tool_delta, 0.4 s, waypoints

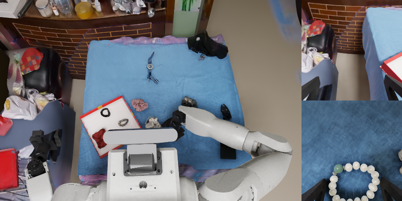R 78 1329 415, -23 95 -21, -67 0 75, 74. L -531 1183 392, -4 37 93, 100 0 4, 89. Camera 1343, -2 90 43, 100 2 0

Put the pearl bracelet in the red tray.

R501501500500500500484 L500500500500500500500
